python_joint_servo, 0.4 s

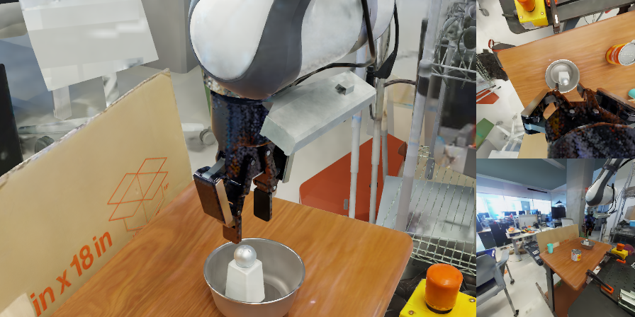R joints -7 20 -5 -129 1 148 -4, 527 -116 121, 0 -1 -100, 15 99 -1, 50. Camera 225 405 555, 45 -74 -51, -86 -52 0
arm.servo_j([-0.126, 0.341, -0.087, -2.258, 0.025, 2.580, -0.075])
arm.gripper.move(0.050)

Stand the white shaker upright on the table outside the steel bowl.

arm.servo_j([-0.135, 0.347, -0.085, -2.253, 0.042, 2.588, -0.100])
arm.gripper.move(0.051)
